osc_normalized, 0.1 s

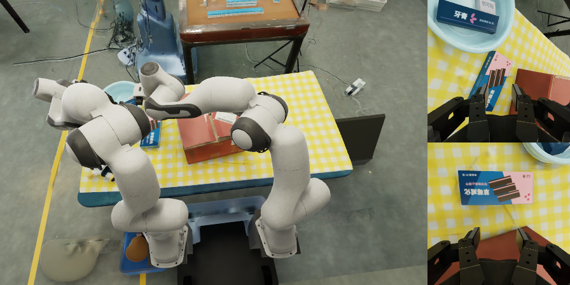R 520 263 223, 13 10 -99, 99 -12 11, 51. L 547 483 249, 29 -51 -81, 33 -74 58, 34. Camera -194 36 1192, 48 -2 -88, -8 -100 -1

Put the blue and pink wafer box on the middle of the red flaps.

[0.002, -0.009, -0.002, -0.002, -0.003, -0.004, -0.20, 0.008, 0.049, -0.031, -0.091, 0.066, 0.183, 0.74]
